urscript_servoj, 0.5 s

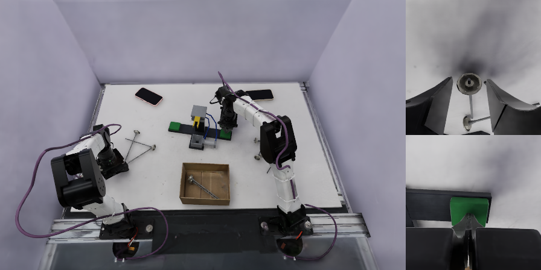R joints 26 131 111 -58 8 35, 425 -105 42, 26 -3 -97, -17 -99 -2, 0. L joints 16 93 53 -52 -4 -113, 257 363 21, -6 6 -100, 78 63 -1, 49. Camera -158 15 926, 53 -1 -85, -2 -100 0
servoj([0.4471, 2.2802, 1.9326, -1.0047, 0.1449, 0.6049]) # right
rq_move(255) # right
servoj([0.2856, 1.6172, 0.9185, -0.9155, -0.0716, -1.9672]) # left
rq_move(123) # left

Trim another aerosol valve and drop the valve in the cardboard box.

servoj([0.4472, 2.2973, 1.9185, -0.9832, 0.1457, 0.6053]) # right
servoj([0.2856, 1.6177, 0.9146, -0.9104, -0.0819, -1.9686]) # left
rq_move(124) # left
